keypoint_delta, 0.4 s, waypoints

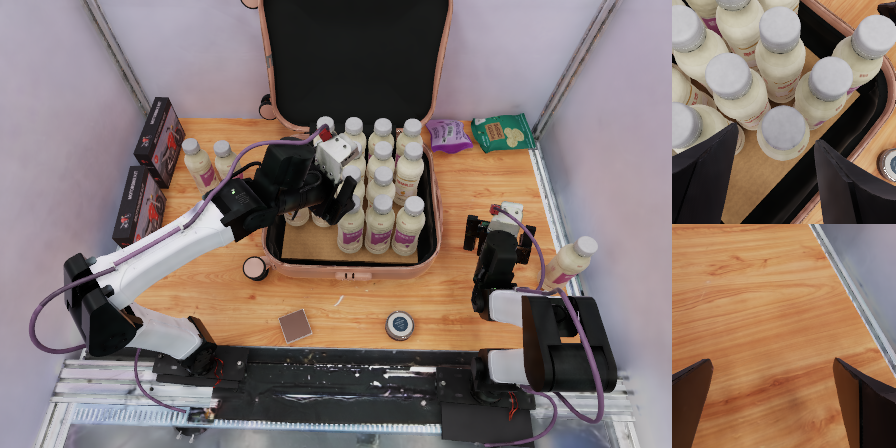R 373 869 495, 40 24 88, 91 -20 -36, 87. L 1 682 479, 68 48 56, 63 0 -77, 56. Camera 961, -1 86 51, 100 2 0

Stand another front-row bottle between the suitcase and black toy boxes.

R500500500 L502508499504501494499501502
